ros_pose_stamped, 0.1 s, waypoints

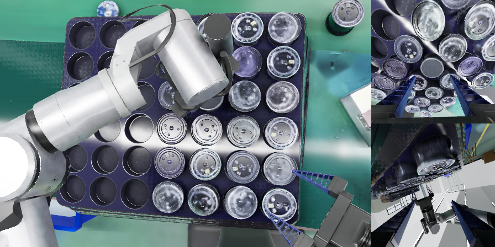R 208 -84 212, 46 83 -32, -79 55 29, 96. L 414 64 175, 1 0 -100, 65 -76 0, 92. Camera 299 -1 901, 7 16 -98, 0 -99 -16
right_pose: {position: {x: 0.2080, y: -0.0845, z: 0.2122}, orientation: {x: -0.299, y: 0.755, z: 0.370, w: 0.451}}
right_gripper: {position: 0.0962}
left_pose: {position: {x: 0.4137, y: 0.0642, z: 0.1754}, orientation: {x: -0.937, y: -0.349, z: -0.004, w: 0.001}}
left_gripper: {position: 0.0917}

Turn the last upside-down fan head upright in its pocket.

right_pose: {position: {x: 0.2082, y: -0.0845, z: 0.2118}, orientation: {x: -0.303, y: 0.754, z: 0.367, w: 0.453}}
left_pose: {position: {x: 0.4162, y: 0.0700, z: 0.1723}, orientation: {x: -0.936, y: -0.353, z: -0.007, w: 0.003}}
left_gripper: {position: 0.0920}
